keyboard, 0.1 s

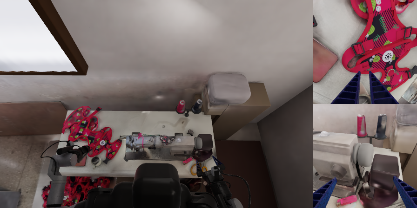R 285 1096 171, -24 30 92, 97 0 25, 103. L -493 1217 247, 6 91 40, 68 -34 66, 18. Camera 1297, -1 89 45, 100 1 0

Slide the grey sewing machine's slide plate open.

L> d17 w3 i3 e5 j2 x18
